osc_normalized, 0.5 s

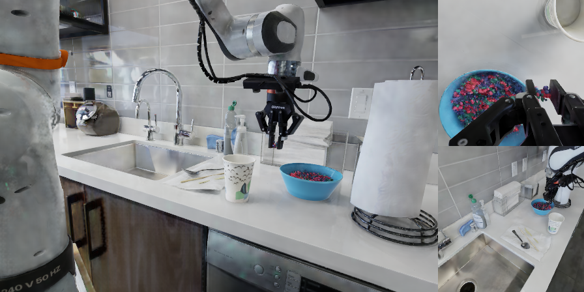R 565 6 150, -4 -2 -100, -20 98 -1, 23. Camera 6 -419 294, 62 75 -22, 77 -63 3

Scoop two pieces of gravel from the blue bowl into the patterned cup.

[-0.363, 0.146, -0.025, 0.006, -0.006, -0.133, 0.99]
